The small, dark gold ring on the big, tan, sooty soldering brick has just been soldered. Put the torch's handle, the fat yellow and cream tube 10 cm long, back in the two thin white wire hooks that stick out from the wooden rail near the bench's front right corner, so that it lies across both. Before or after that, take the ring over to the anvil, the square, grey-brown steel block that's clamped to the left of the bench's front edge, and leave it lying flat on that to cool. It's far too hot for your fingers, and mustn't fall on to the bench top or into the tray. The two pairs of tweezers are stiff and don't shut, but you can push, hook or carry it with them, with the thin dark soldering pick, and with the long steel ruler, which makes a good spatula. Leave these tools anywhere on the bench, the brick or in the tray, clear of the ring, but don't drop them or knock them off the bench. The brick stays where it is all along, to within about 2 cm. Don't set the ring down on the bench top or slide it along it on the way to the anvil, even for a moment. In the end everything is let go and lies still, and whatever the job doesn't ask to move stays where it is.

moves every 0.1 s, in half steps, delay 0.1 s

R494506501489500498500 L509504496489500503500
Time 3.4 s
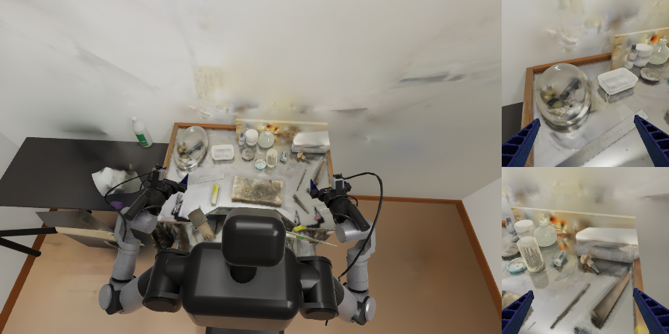C558 R576746393479528594598500522104e591756274 L419747400530528591595500469103e386752280

R489512503477500495500 L520510491479500508500
R482512506464498489500 L530508490465502514500
R480514506454498488500 L535512489454502516500
R483512508450498486500 L534504491452502520500
R486512508449498487500 L528508489451502519500
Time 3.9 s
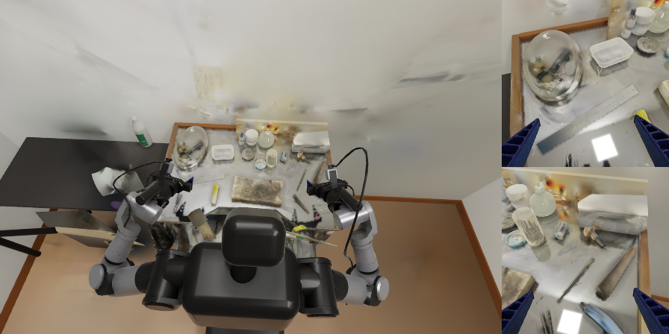C558 R572752394482561577598501522104e601742292 L426751397525562574595499469103e379739299

R488512509449500487500 L524506491453502518500
R486512508449500487500 L523508493451500519500
R484514507449500487500e484402605 L526510493451500519500
R486514508447500486500e467410599 L529508492452500517500e552428603
R494514506458502488500 L530508490461500513500e547442576
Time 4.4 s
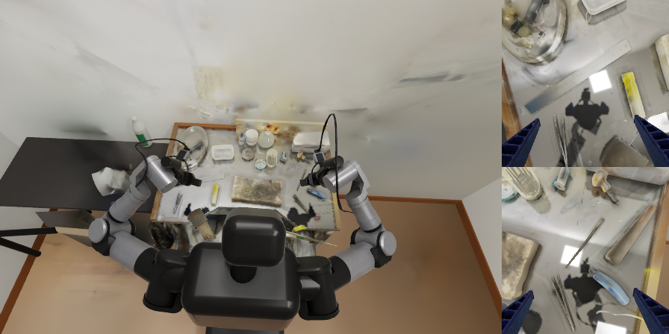C558 R569756395489589544598501522104e603722318 L432754394514590542595499468103e381720325

R484512507471502494500 L519506495472498511500
R492508502485500498500 L514506497485500505500
Re500482504 L506500499
Re507484497
hold
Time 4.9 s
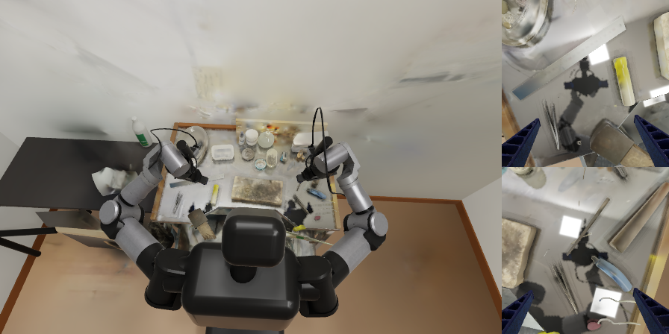C558 R567758395493596527598501522104e596715329 L436756392509596526595500468103e388713336

hold
hold
hold
R498512515498508499460 L483500497500498500460
R495524530498514499460 L465500492500496500460
R489546548494528501460 L437498487500492500460
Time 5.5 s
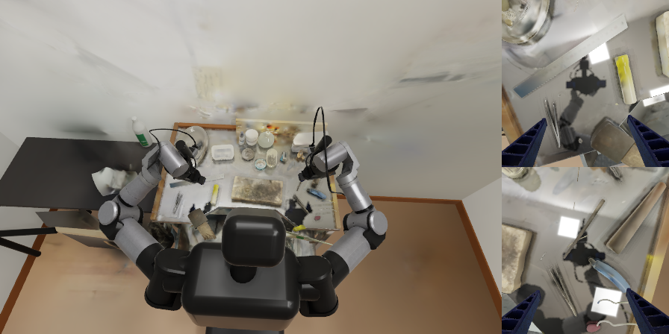C558 R567759397495596527598500518080e595714331 L434756392508596526595500469079e387712334

R492560559492544502460e453492541 L421498484497488501460e449452442
R490566550490552501466e451490540 L413498481497486501468e450440436
R498562541491554499482 L410500482498484503484
R494570532490552501495 L413502481497486501500
R498576527490552501500 L413500481497488501500
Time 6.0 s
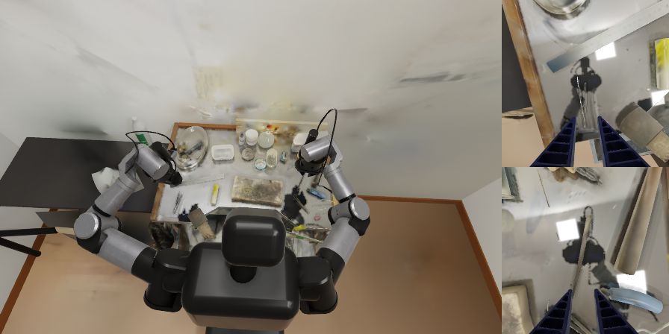C558 R565776411505598519595501470024e582715340 L411755386505597524598500481025e376702320

R499566516494528501500 L429500486499490502500
R500552507497508501500 L450500490500492500500e489464465
R502530501 L474500496e495474481
R498512499 L488500500
hold
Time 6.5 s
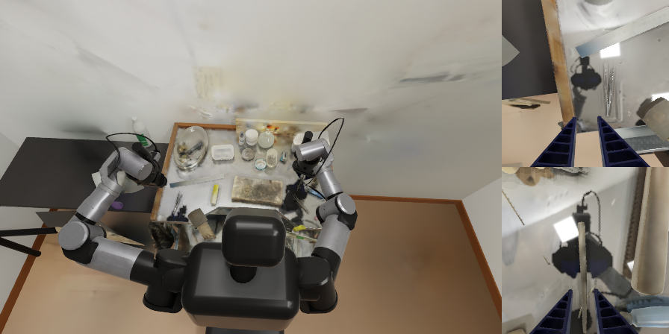C558 R565787413507599515590500457024e574719344 L400755384503597523599500487025e373696312

hold
hold
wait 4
R500506500
R501510503
R502514501
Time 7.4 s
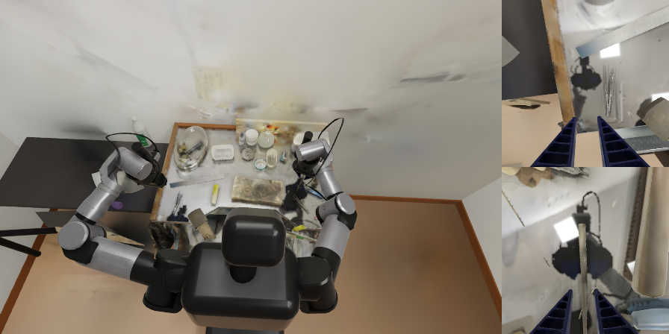C558 R565788414507598516591500457024e574719344 L400755384503597524599500487025e373696312

R502514501
R502514501
R502516501
R502514501
R501510498
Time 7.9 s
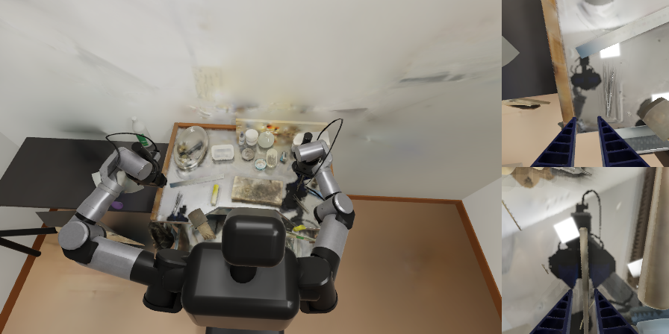C558 R565791415507598516590500457024e572720344 L400755384503597524599500487025e373696312

R501508498
R501510498
R502512497
R502512497
R500500500
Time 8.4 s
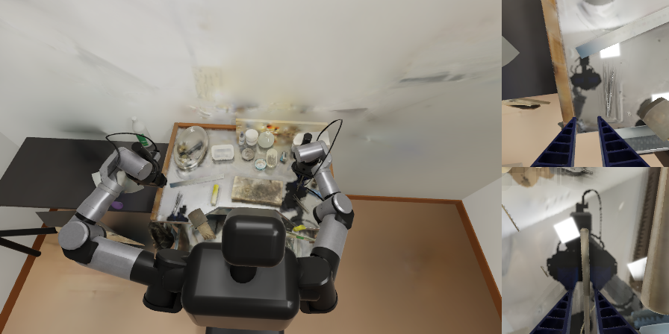C558 R565791415507598516590501457024e572720345 L400755384503597524599500487025e373696312

hold
hold
hold
R501502498500500500476
R501502498500500500476
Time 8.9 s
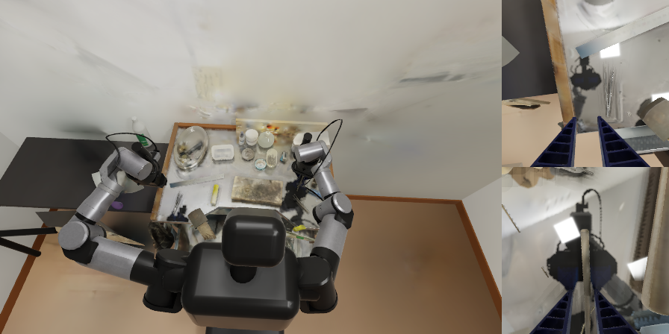C558 R564791415507598516590501457017e571720345 L400755384503597524599500487025e373696312

R501502498500500500489
R503502499500500500494
R503502499500500500494
R501502498500500500494
R494476499
R486452496
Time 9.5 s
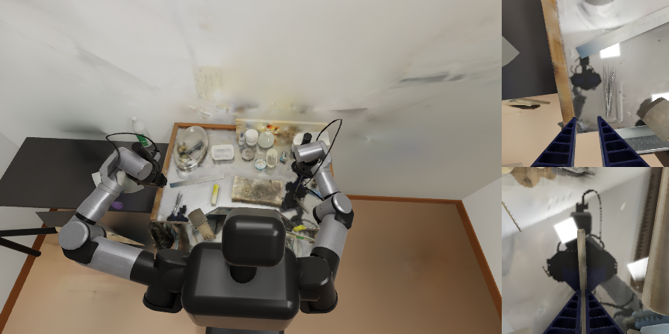C558 R564791415507599516591500457007e572719345 L400755384503597524599500487025e373696312

R444428496502494501494
R410420489503490502494
R386434486503486502494
R380452482502484501494
R374468478502482501494
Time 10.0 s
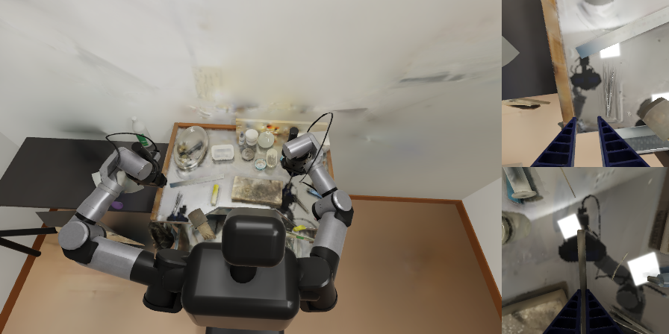C558 R543775410506599516593500463007e568715347 L400755384503597524599500487025e373696312

R377474478503484499494e454476516
R377484478502484501494e447474517
R380488482503482499494
R377498478501484498494
R378502476501486498494
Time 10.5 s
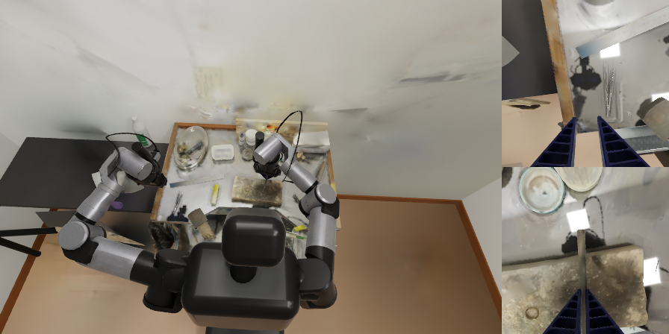C558 R512773404504598517597500477007e553712350 L400755384503597524599500487025e373696312

R384514478500486500494
R385524480502486501494e418488496
R419536487502492501494e439492495
R452540494
R480524497
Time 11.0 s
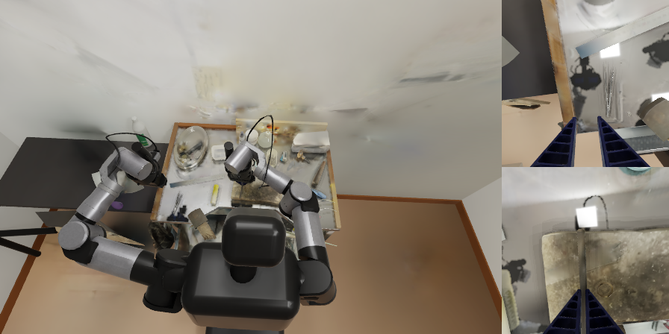C558 R489779399502598518599501485007e537712350 L400755384503597524599500487025e373696312

R491506499
R498498503
R496498502
R496498502
R497498501
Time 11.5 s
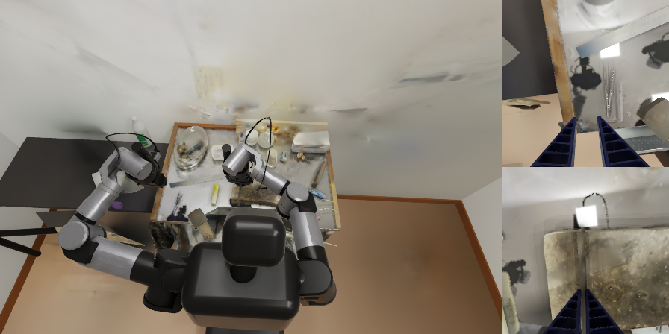C558 R487782399502598517599501485007e535713350 L400755384503597524599500487025e373696312

R497496501
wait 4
R493504500
R489508503
R489508503498498499494
R496506502
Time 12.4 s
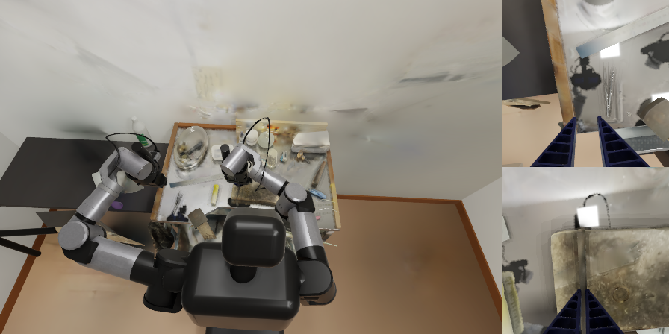C558 R486782399502598517599501486007e533713349 L400755384503597524599500487025e373696312

R499508502
R502512501e503492502
R501510498e503490502
R508504505
R503504502
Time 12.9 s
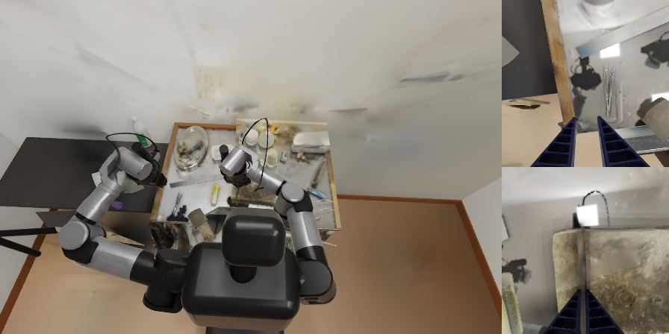C558 R485784399502599517599500486007e531712349 L400755384503597524599500487025e373696312

R502504501
hold
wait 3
R501502498500500500516
R501502498500500500516
R500488500500500500511
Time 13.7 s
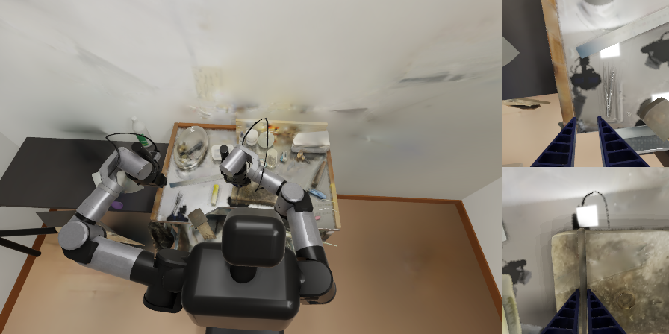C558 R485785399502599517599500486020e532711349 L400755384503597524599500487025e373696312

R500476500
R471452494514498508519
R446438485525496516519
R420458474534490521510
R412484471537490523500e531502503
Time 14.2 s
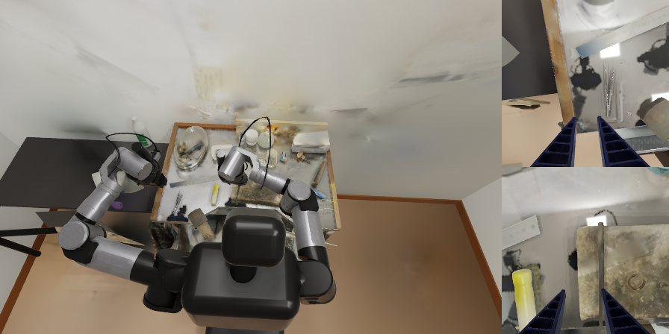C558 R475774398492594533598512487039e536710350 L400755384503597524599500487025e373696312

R413516465529490518500e506514499
R420532469525492513500
R440542475512494507500
R466544483
R488524500
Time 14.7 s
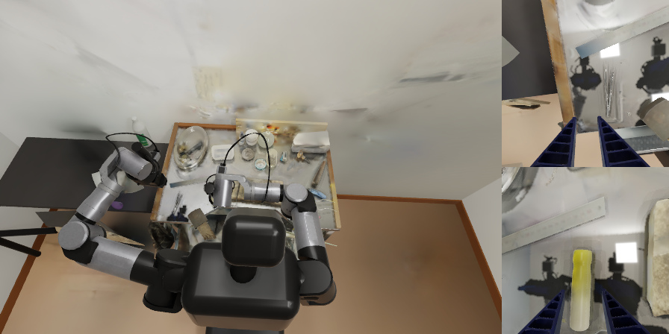C558 R458782392480586548597524496039e536714350 L400755384503597524599500487025e373696312

R498508499
hold
hold
R497504501
R497510501
R497514498
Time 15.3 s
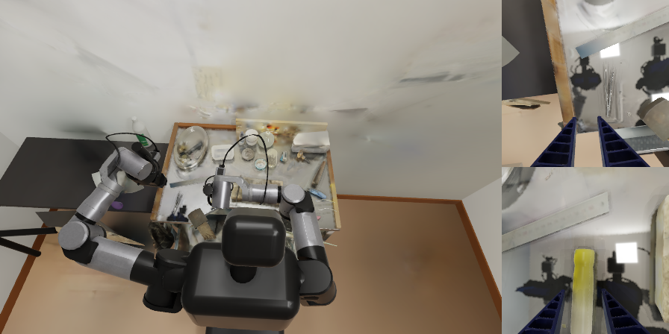C558 R457783392481586548597524496039e534716349 L400755384503597524599500487025e373696312

R497514498
R496512500
R496512500
R496512500
R496514500e494492501
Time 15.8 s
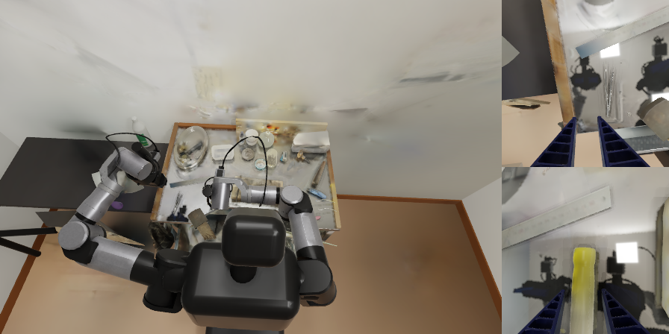C558 R456786392481586548597524496039e533717349 L400755384503597524599500487025e373696312

R496514500e494490501
R499508502
R498508499
R497506498
R498508499
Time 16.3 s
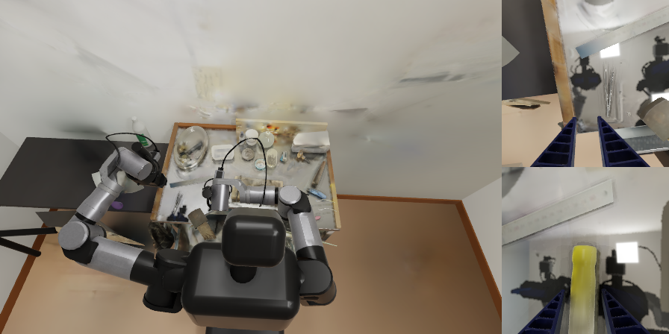C558 R456789392481586548597524496039e532717349 L400755384503597524599500487025e373696312

R497508501
R497508501
R500500500
R500500500
hold
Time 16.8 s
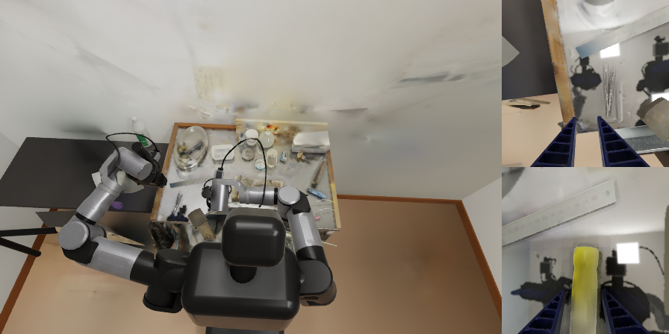C558 R455790392480585548597524496039e532717349 L400755384503597524599500487025e373696312

hold
R501502498500500500460
R499502497500500500460
R498502499500500500475
R498502499500500500475
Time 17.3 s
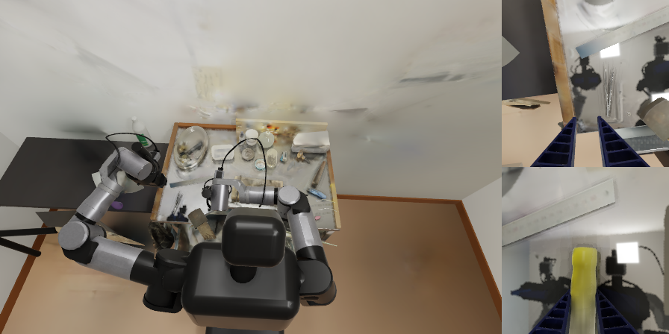C558 R455790392481585548597524496025e534716349 L400755384503597524599500487025e373696312

R498502499500500500475
R500502500
R506482499
R512462500
R545430507
R576412510503498499490
R599422512502496497490 L518502502
R603440505502494497490 L535502505
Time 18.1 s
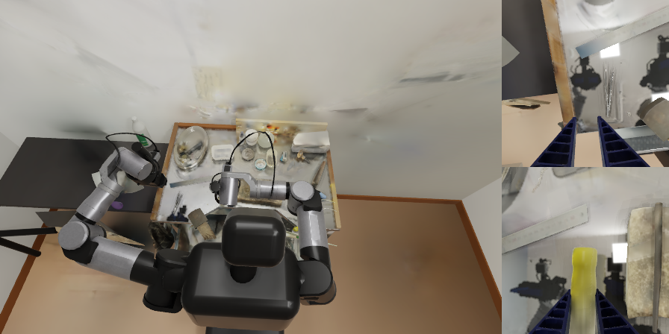C558 R468777393482586548597523496025e544710350 L401755384503597524599500487025e373696313

R614456505501494494490 L567506509
R618466503501494494490 L590506514
R619474501501494494490e604502473 L604506515
R621480498501494494490e602506465 L603506517497504501500
R621484495500494496490 L603508517e550504567
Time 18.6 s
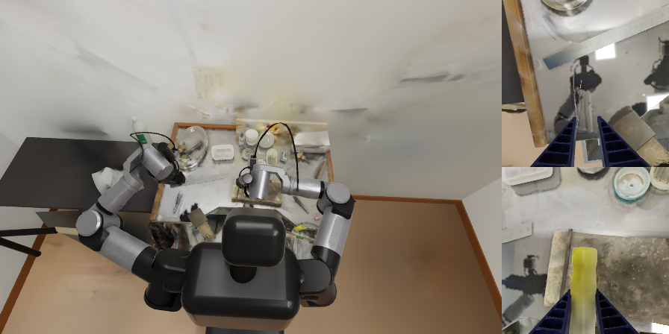C558 R498768394484587547599517502025e571705346 L421757387503597523599500487025e380704326

R621484495501494494490 L600508517e552492560
R620488492500494493490 L597510518
R621492488500494493490 L598514516
R623494487503496492490e580494425 L596516515497500501500
R623496484503494492490e572494418 L596518515e573490550
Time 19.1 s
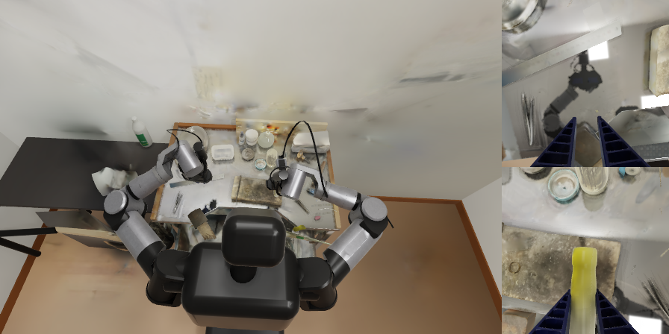C558 R534765391488588546599509509025e597700328 L450760392503598522599500486025e397706343

R621500479500494493490 L596522515497500501500e574484544
R622502477501496491490 L594524516
R619508471503494492490 L593532518496500502500
R618512465503494492490 L591538517
R614526460500498493490 L583552514497500501500e577506520
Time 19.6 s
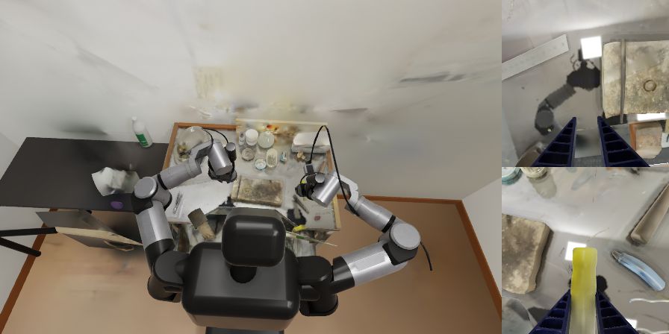C558 R566767384491588546599502516025e610694307 L475768396503598519599500486025e417708353

R607540456 L573564512496500500500e571510514
R572552464 L540558508
R539556479 L517548503
R510532492 L503528502
R502510497 L501512498
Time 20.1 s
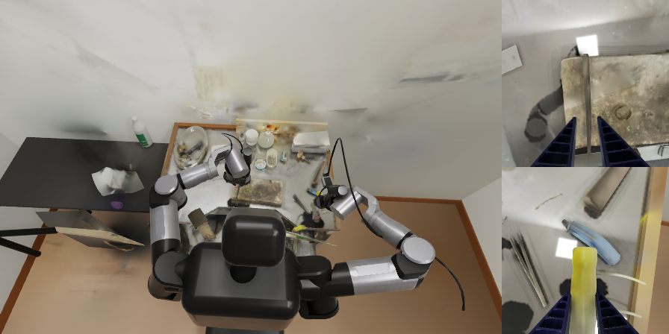C558 R581779377492589545599501515025e613688295 L485780398503598517599500486025e428711355

R500498504
R501496503
R501496503
R501496503
R501496503
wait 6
R502506501500496500490 L500504500
R501512503501494498490 L500508500
R500512500 L501508498
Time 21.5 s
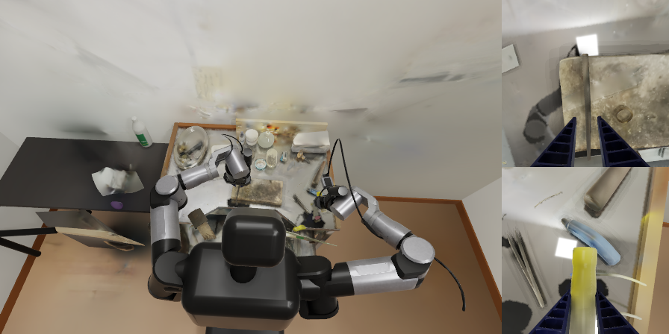C558 R581778378492588547598500518025e613688295 L485781398503598518599500486025e428712355

R497514498 L501508498
R497516498 L503510499
R498518496 L503512499499500502500
R498516496 L501512498
R499514497 L500510500
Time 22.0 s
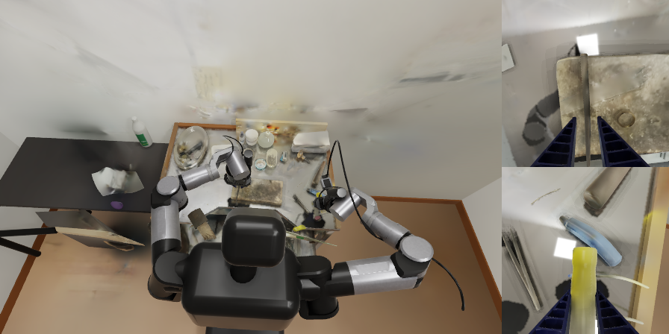C558 R581781378492588547598499518025e613689295 L485783398502598517599500486025e429713355

R498512499 L500510500
R498508499 L501508498
R497506498 L501508498
R500500500 L500500500
hold
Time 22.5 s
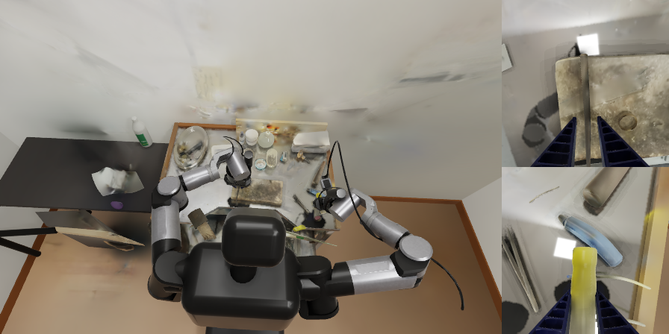C558 R581782378492588547598499518025e613690296 L485784398502598517599500486025e429713355

L500498500
hold
R500502500 L500500500500500500476
R500504500 L500500500500500500476
L500500500500500500490
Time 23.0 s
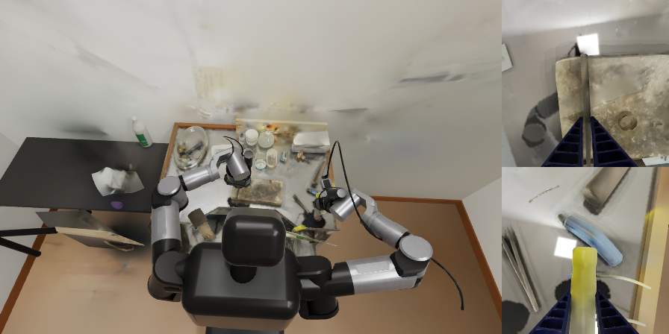C558 R581782378492588546598500518025e613690296 L485784398502598517599500486009e429713355

L500500500500500500495
L500500500500500500495
L500500500500500500495
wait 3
R498502499 L502490497
R497504498 L503478495
R495504497 L514466485
R496504495 L520462475498498499495
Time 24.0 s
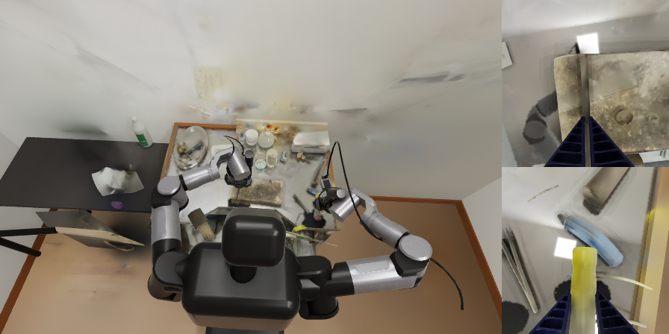C558 R581783378492588546598500518025e613691296 L486781397502599517599500486006e430712355

R497502498500500500522 L528470466496498500495
R498500499500500500522 L533480462
R498498499500498500517 L538490458494500501495
R498496499 L536496457e527480502
R500482500 L534504460496498500495e522482502
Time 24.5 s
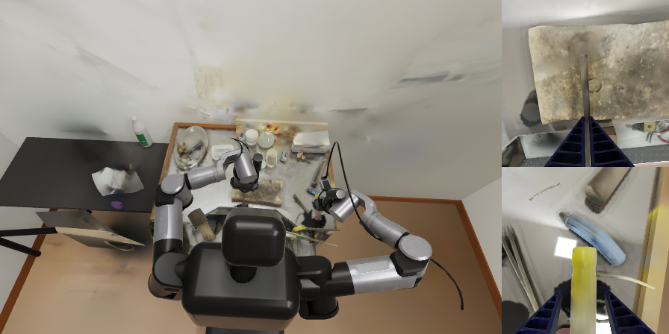C558 R581783378492588546598500518045e613690295 L495777386502599512599500487006e434710356

R500468500 L529512464496498502495
R501456503 L523516474
R500458500 L510514487
R501462503 L502510497
R502470501 L503510495
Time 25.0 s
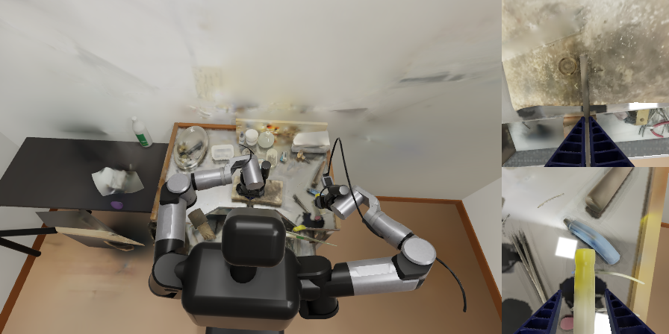C558 R581775378491588546598500518045e613687294 L499779381501599511599501488006e438709356

R502478501 L505508496e500488500
R502484501 L502504497e500486500
R500484500 L498498503
R500482500
R500482500
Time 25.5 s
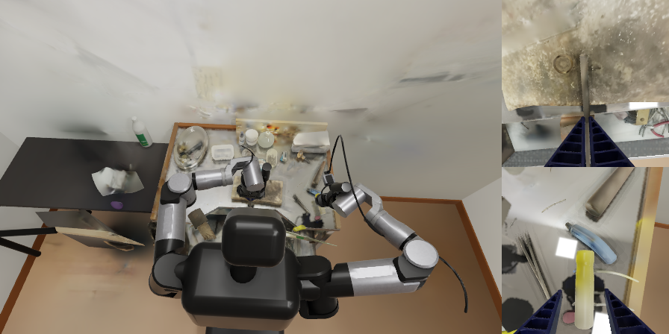C558 R581770378491588546598500518045e612685292 L500781380501599511599501488006e438708356

R502482501
R502484501
R502490501
R502494501
hold
